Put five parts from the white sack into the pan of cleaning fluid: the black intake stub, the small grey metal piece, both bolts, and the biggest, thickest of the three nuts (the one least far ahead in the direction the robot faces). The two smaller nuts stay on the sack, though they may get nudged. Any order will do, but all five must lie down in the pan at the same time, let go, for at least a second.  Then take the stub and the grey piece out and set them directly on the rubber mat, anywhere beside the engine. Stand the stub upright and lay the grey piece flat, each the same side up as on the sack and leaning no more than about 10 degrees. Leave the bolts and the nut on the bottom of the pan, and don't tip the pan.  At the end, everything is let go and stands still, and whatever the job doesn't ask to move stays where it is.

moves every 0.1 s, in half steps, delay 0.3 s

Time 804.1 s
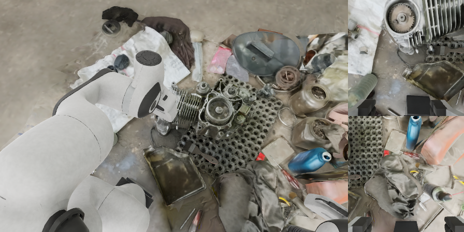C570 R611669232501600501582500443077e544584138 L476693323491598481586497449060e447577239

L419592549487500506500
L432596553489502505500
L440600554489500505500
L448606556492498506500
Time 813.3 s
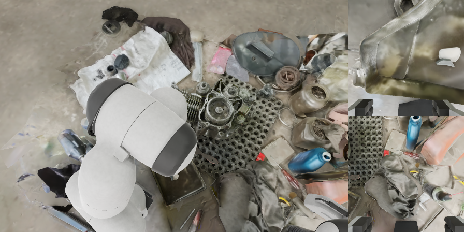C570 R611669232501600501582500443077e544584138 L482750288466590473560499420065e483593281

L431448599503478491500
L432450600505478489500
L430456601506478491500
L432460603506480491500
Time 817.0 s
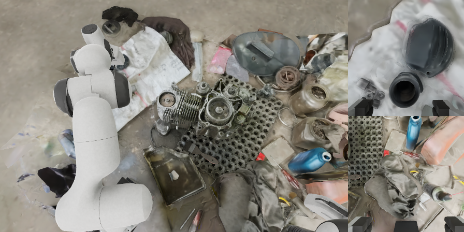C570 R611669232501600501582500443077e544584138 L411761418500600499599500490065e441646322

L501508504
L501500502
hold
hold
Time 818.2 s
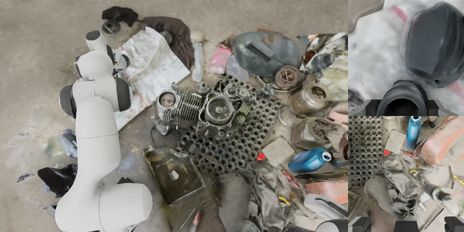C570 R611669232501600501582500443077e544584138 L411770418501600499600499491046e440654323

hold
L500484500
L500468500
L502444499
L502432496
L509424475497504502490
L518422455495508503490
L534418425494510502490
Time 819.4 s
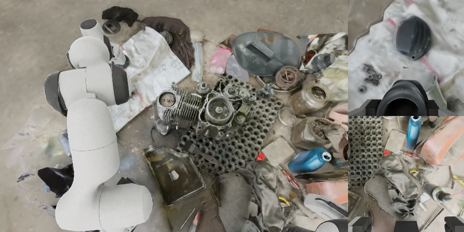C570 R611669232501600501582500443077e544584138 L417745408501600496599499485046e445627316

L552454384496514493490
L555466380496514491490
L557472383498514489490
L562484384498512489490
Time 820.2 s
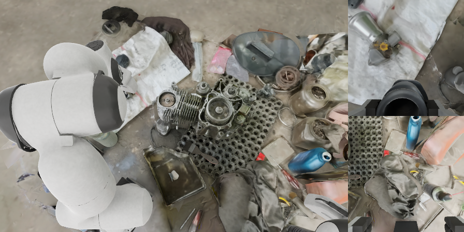C570 R611669232501600501582500443077e544584138 L441726359510599487593486465046e451590287

L576524394498510497490
L579534402497510499490
L579542406497510502490
L583548411496510505490
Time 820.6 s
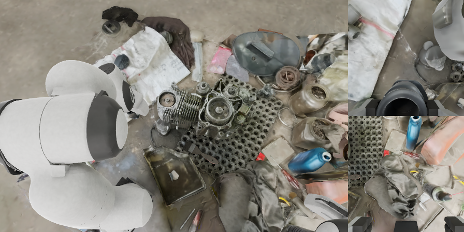C570 R611669232501600501582500443077e544584138 L456728335514598483588480457046e454584277

L584554413497510507490
L587556418502514506490
L586554416503516505490
L586550416506520506490
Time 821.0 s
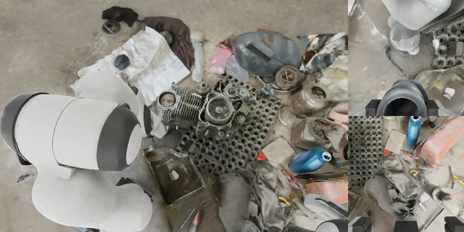C570 R611669232501600501582500443077e544584138 L473737314510597479584480450046e461585277

L588544415509526503490
L591538409514532500490
L588532405516534499490
L578528412517534501490
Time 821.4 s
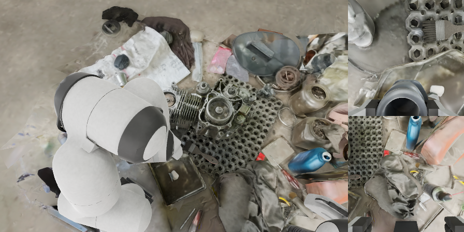C570 R611669232501600501582500443077e544584138 L491748295504598480576484437046e474593286

L574526420519534499490
L561528436516530499490
L544534451514524500490
L524542479508514502490
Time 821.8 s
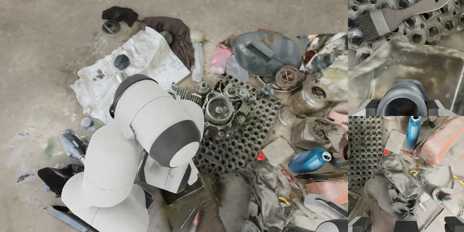C570 R611669232501600501582500443077e544584138 L509754276500600491556492417046e493603287

L512548492504506499490
L502542503e522552529
L502532506
L504516502
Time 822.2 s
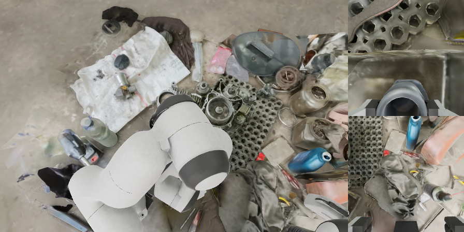C570 R611669232501600501582500443077e544584138 L517762266499600500542500409046e509613280

L503510498
L500506500
L501504502
hold
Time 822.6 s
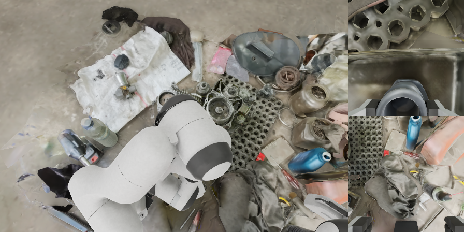C570 R611669232501600501582500443077e544584138 L517767266500600500542500409046e512620283

hold
hold
L502502499500500500518
L502500499500500500518
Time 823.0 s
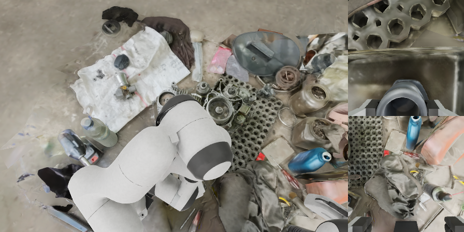C570 R611669232501600501582500443077e544584138 L517767267500600500542500409046e512621284

L500484500500500500515
L500468500
L499446498e476428456
L498436497e467416443
L484444516495492503500
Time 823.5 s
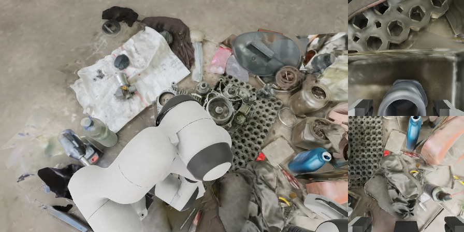C570 R611669232501600501582500443077e544584138 L517766267500600500542500409064e512618282

L468456535491482504500
L442468572484470506500
L427468589481464508500
L417468599480462506500
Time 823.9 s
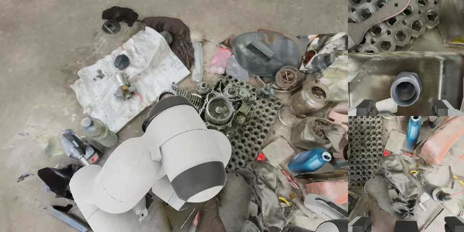C570 R611669232501600501582500443077e544584138 L516755268499600498546499411063e503603275

L420466596482462505500
L414466591485466503500
L412460592488468501500
L413454589493470497500
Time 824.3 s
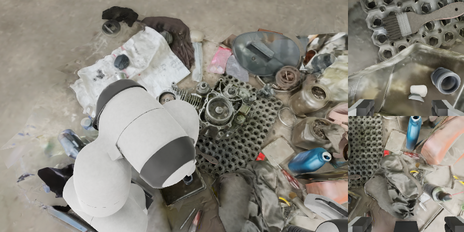C570 R611669232501600501582500443077e544584138 L500748287497599485570491429063e485593279

L409450587496472493500
L411450586497472492500
L411450586497474492500
L414456591498474494500
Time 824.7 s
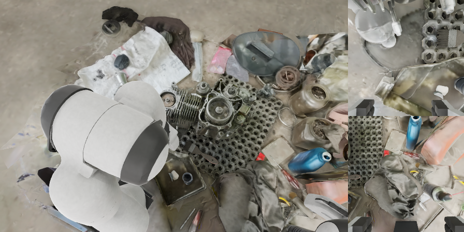C570 R611669232501600501582500443077e544584138 L481739307502597478585487449063e470586275

L416460594501472494500
L419472599502470499500
L420484604501468504500
L427502611499466510500
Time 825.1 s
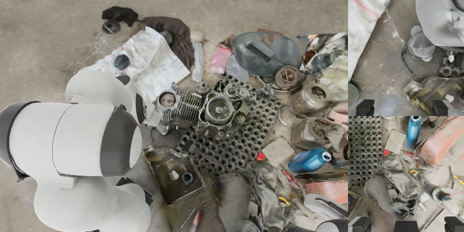C570 R611669232501600501582500443077e544584138 L461729327512597479593482469063e459583274

L429510614499464513500
L429520614500464514500
L430526616502462513500
L431538613506460513500
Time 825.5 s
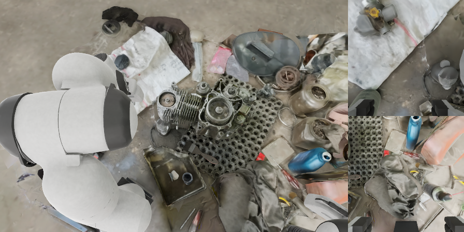C570 R611669232501600501582500443077e544584138 L444726349512598484599487495063e457588283

L434544611509460513500
L431550606513460513500
L428554605514460510500
L424560599518458505500
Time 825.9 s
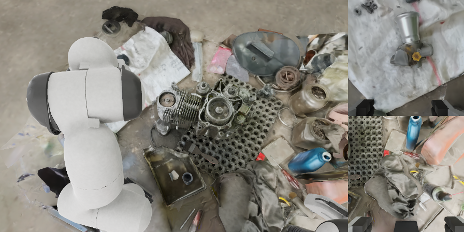C570 R611669232501600501582500443077e544584138 L428733373505599490597498525063e458601299

L421562598521458503500
L422566592525460498500
L423570587527462497500
L432568574524468493500
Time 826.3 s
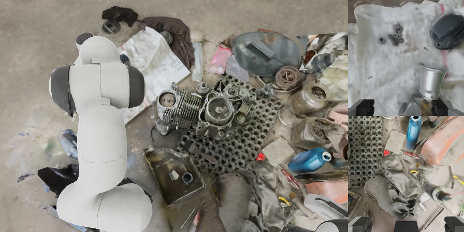C570 R611669232501600501582500443077e544584138 L412744394498600502584500554063e455619313

L442564565520474494500
L459552551517480493500
L468546543514486496500
L485536524507492496500
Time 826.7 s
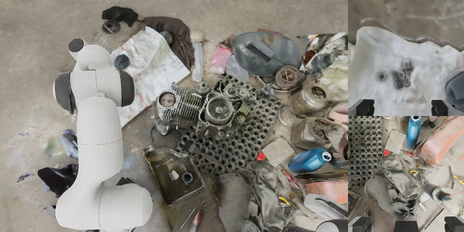C570 R611669232501600501582500443077e544584138 L396758411497598519567487574063e445639321

L492526517
L500510507
hold
hold
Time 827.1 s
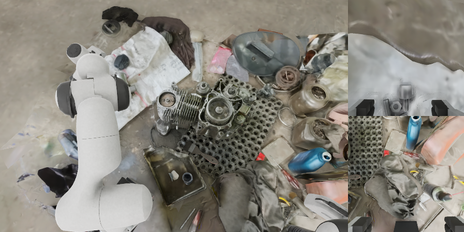C570 R611669232501600501582500443077e544584138 L390768418498597526559480578063e439652323

hold
L498504501502498499467
L499510503502500499467
L501512504502500499482
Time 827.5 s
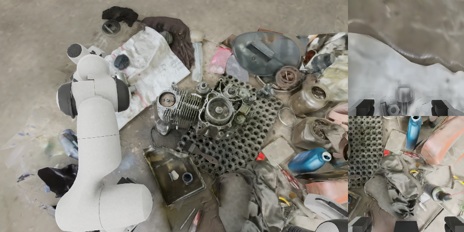C570 R611669232501600501582500443077e544584138 L390768418498597526559480578063e439654323

L501514504
L499514506502500499506
L499514506
L499514506
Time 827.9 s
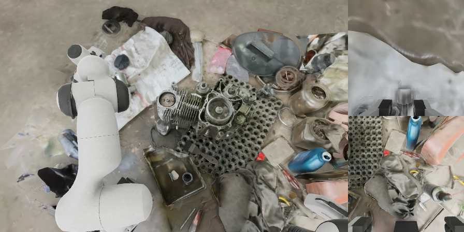C570 R611669232501600501582500443077e544584138 L390770418498596526559480578027e438656323

L499514506
L501512504
L499514506
L499514506
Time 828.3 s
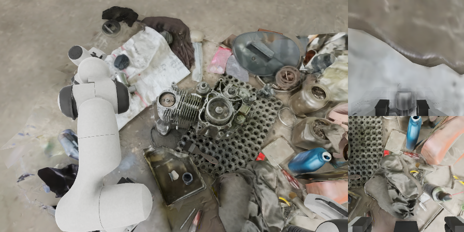C570 R611669232501600501582500443077e544584138 L390772419499596527559479578030e438659322

L499512506
L499510503
L501508504
L501512504
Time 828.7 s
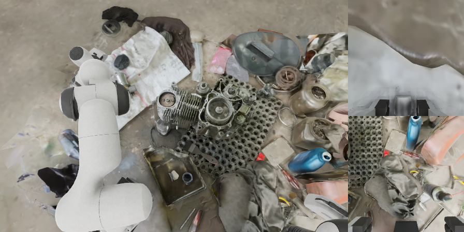C570 R611669232501600501582500443077e544584138 L390775420499596527559479578030e437662322

L499514503
L500500500
hold
hold
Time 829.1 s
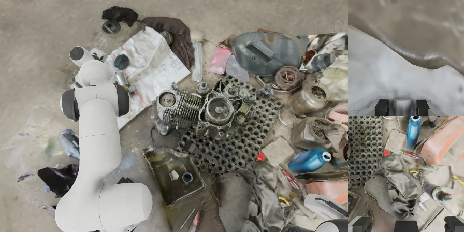C570 R611669232501600501582500443077e544584138 L390776421499596527559479578030e437664322

hold
hold
L500502500500500500479
L500504500500500500479
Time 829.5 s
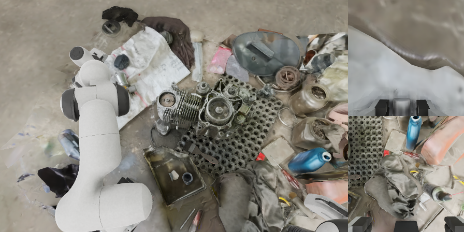C570 R611669232501600501582500443077e544584138 L390776421499596527559479578030e437664322

L500504500500500500490
L500504500500500500490
L500504500500500500490
hold
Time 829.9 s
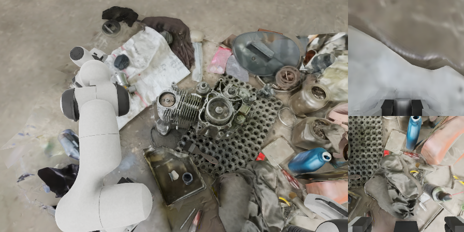C570 R611669232501600501582500443077e544584138 L390776421499596527559479578019e437663322

L500488500
L500472500
L504450495497502499490
L511438491494506502490
L529434461486518507490
L546432439477526513490
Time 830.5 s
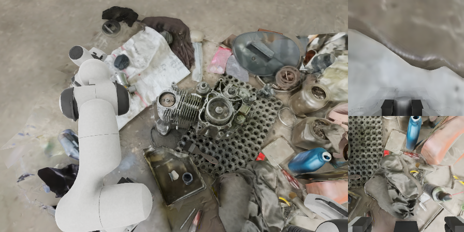C570 R611669232501600501582500443077e544584138 L390773421499596527559479578019e438660322

L562430413470534513490
L567428405469542511490
L567434398469542508490
L563436396471542507490
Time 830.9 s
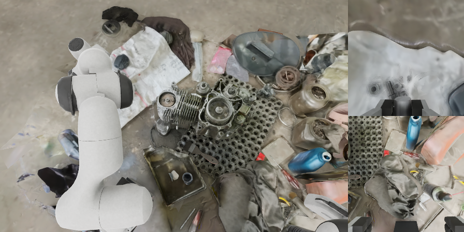C570 R611669232501600501582500443077e544584138 L397760412497599515572492569019e445642321

L563440396475544502490
L560440395477544498490
L556444389479544494490
L556446389481544493490
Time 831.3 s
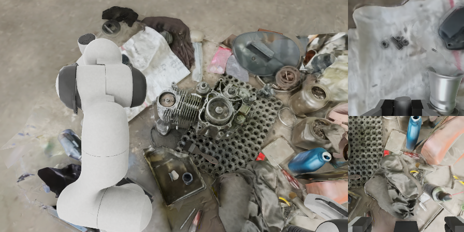C570 R611669232501600501582500443077e544584138 L412747391494600494591508540019e457620314

L560454388486542493490
L560460388486542493490
L562472387488542493490
L562480387491540494490
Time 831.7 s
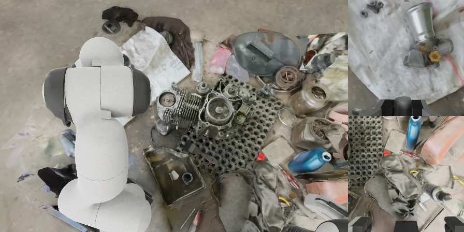C570 R611669232501600501582500443077e544584138 L425736367494598481600507506019e461602301

L566496389492538496490
L568506390492538498490
L571520398491536501490
L573528401492532503490
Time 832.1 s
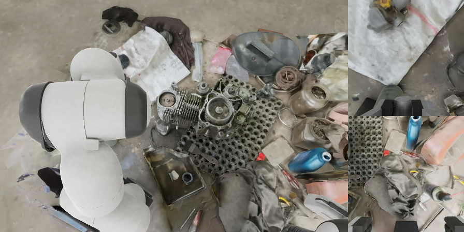C570 R611669232501600501582500443077e544584138 L439731343493596474596500473019e462590286

L574538405495532503490
L576544409495532503490
L577550410498530504490
L578554415499530503490
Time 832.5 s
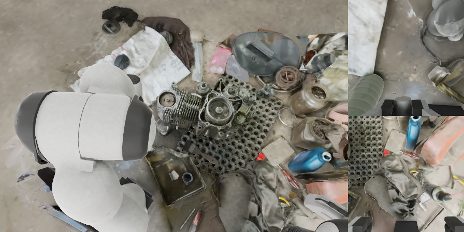C570 R611669232501600501582500443077e544584138 L455736321485594470585497448019e466587279

L579554414501532502490e565532519
L578554415502532499490e572538515
L573554422505532497490
L572556424508532497490
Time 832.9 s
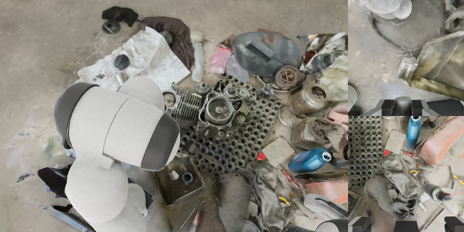C570 R611669232501600501582500443077e544584138 L471746301476593473569497428019e478591280

L561556436508526497490
L549556451506520498490
L524554482503510498490
L509554496
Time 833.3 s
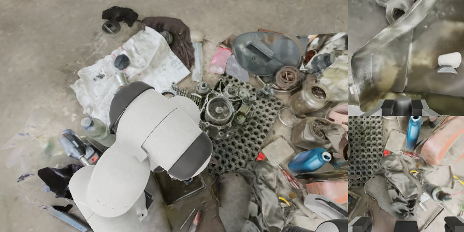C570 R611669232501600501582500443077e544584138 L487758283472594482549498413019e496601281

L501540504
L502528503
L505514504
L502510503
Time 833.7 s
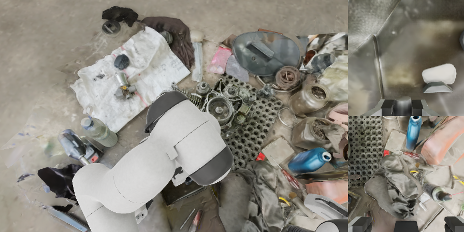C570 R611669232501600501582500443077e544584138 L491769278472595486542499409019e509613280

L501506502
hold
hold
hold
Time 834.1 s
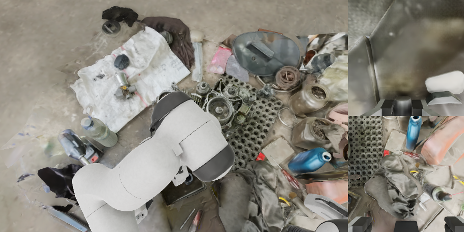C570 R611669232501600501582500443077e544584138 L491772278472595486542499409019e511617282

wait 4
L500500500500502500514
L500500500501502502510
L500484500501500502508
L500470500
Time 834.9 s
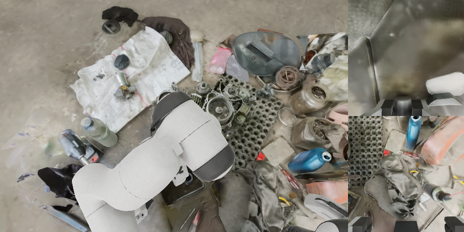C570 R611669232501600501582500443077e544584138 L492772278472595486543499410019e511617282

L494450506500498500500
L488442511498496501500
L467438534494484502500
L452436554491474501500
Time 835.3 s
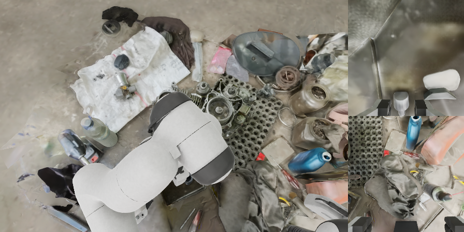C570 R611669232501600501582500443077e544584138 L492768279472595487543500410026e508613281

L429436578488466501500
L424436581489464502500
L428438584494466502500
L434440585497466499500
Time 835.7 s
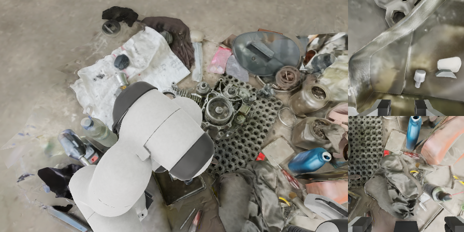C570 R611669232501600501582500443077e544584138 L484756287473594479557498418026e492599281

L431440584501468497500
L429438585502468496500
L432440589505468497500
L433444590507468496500
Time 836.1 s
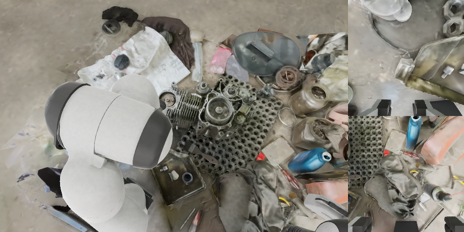C570 R611669232501600501582500443077e544584138 L469743306481593470577495437026e471588280

L432458596509464499500
L430466597509462499500
L433490602508458504500
L432506607508454509500
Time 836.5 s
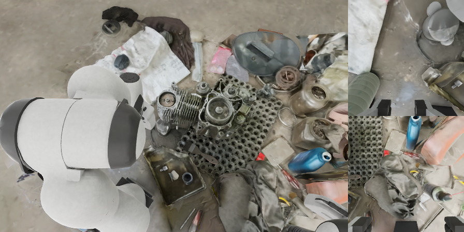C570 R611669232501600501582500443077e544584138 L453730325491595471591496459026e460584276

L435530608507452514500
L439538608507450514500
L439548603508448516500
L437552604511448517500
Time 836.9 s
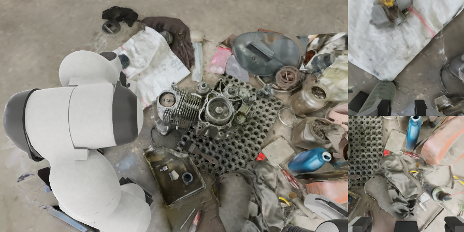C570 R611669232501600501582500443077e544584138 L438728348496597476600503493026e459590285

L437556600513450516500
L437558600513448513500
L434558599516448509500
L434558599517450508500
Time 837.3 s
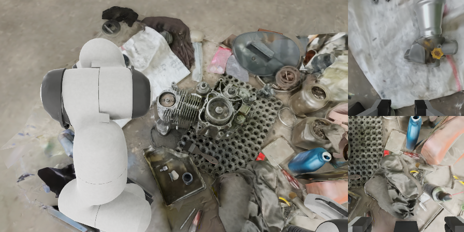C570 R611669232501600501582500443077e544584138 L425738369492598482593513533026e461605303

L436558595518450505500
L437558593519452504500
L443554581517460501500
L450550569516466499500
